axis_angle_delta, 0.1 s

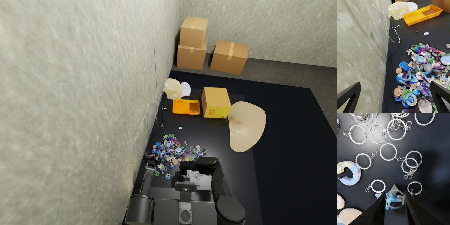R 374 -52 44, 4 -11 -99, -100 3 -5, 28. L 434 222 281, 92 0 -40, -13 -95 -29, 99. Camera -53 69 1472, 62 3 -79, 5 -100 0

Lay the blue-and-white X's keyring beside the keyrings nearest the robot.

right position: -1.0 -0.9 -0.3; rotation: -0.24 0.53 -0.82 1.8; gripper: 1.7
